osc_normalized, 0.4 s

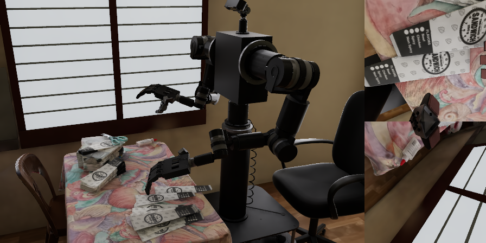R 353 -473 239, 93 1 -38, 1 -100 0, 117, tips -37 84 167, 68 210 227, 65 238 202, 65 257 170. L 428 151 59, -3 -96 -29, -69 -19 70, 117, tips -33 -92 163, 55 -217 211, 49 -244 186, 52 -260 152. Camera 947 1677 957, -32 -88 -34, -94 34 0

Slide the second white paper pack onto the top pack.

[0.000, 0.000, 0.000, 0.000, 0.000, 0.000, -1.00, 0.000, 0.000, 0.000, 0.000, 0.000, 0.000, 0.000, 0.000, 0.000, 0.000, 0.000, 0.000, -0.114, -0.062, 0.001, 0.000, 0.000, 0.000, -0.92, 0.000, 0.000, 0.000, 0.000, 0.000, 0.000, 0.000, 0.000, 0.000, 0.000, 0.000, 0.000]
